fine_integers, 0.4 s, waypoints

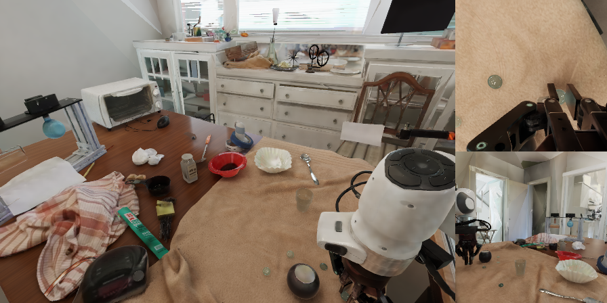R 306 204 33, 0 -9 -100, -79 61 -6, 17. Camera 387 525 529, 45 -72 -52, -86 -52 -3
30577,20364,3281,13571,-27913,1297,1677

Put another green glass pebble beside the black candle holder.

30955,21392,2456,13667,-28017,980,317
